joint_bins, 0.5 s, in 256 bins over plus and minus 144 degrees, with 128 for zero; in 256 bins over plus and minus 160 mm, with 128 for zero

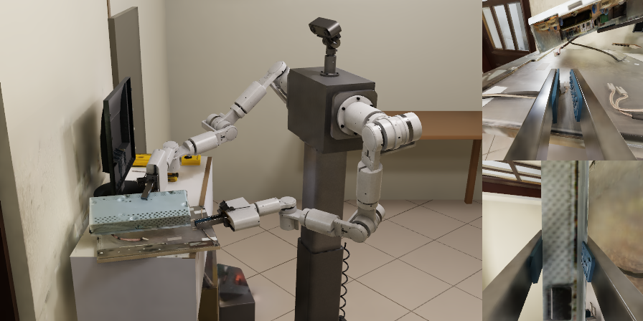R joints -41 97 71 -33 87 45 -2, 668 52 100, 45 85 -26, -5 -27 -96, 30. L joints -81 -104 148 -82 101 60 -89, 510 133 30, 100 4 -8, 4 -100 0, 11. Torso joints 396. Base. Camera 904 1736 849, -30 -89 -34, -95 32 0

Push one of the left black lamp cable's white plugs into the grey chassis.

128 128 128 128 128 128 128 0 128 128 128 129 128 128 128 32 128 128 128 128
